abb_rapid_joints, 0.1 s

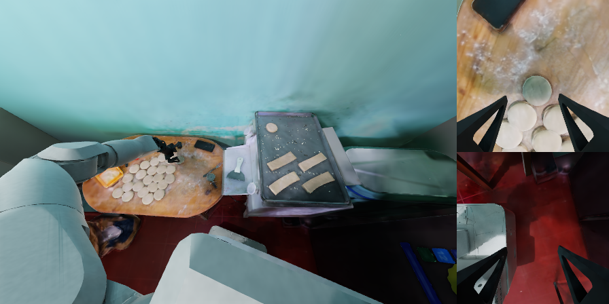R joints 29 -9 -8 47 -2 1 12, 43 -382 -237, 35 0 -94, 0 -100 0, 89. L joints 42 63 -89 -52 43 2 38, 489 601 59, 23 -25 -94, -75 -66 0, 89. Torso joints -149. Base. Head 18 58. Camera 141 73 925, 50 18 -85, 33 -94 -1
T_ROB_R: MoveAbsJ [29.0,-9.4,-7.5,47.1,-2.4,1.4,11.8], vmax, fine, tool0;
T_ROB_R: g_MoveTo 89.0;
T_ROB_L: MoveAbsJ [41.8,62.8,-88.9,-52.0,43.0,2.0,38.1], vmax, fine, tool0;
T_ROB_L: g_MoveTo 89.0;
Set_torso [-148.6];
Set_base [0.0,0.0,0.0];
Set_head [18.0,58.3];

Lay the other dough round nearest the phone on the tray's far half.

T_ROB_L: MoveAbsJ [40.6,61.4,-89.2,-50.2,43.0,1.2,37.9], vmax, fine, tool0;
T_ROB_L: g_MoveTo 89.7;
Set_head [17.9,58.4];
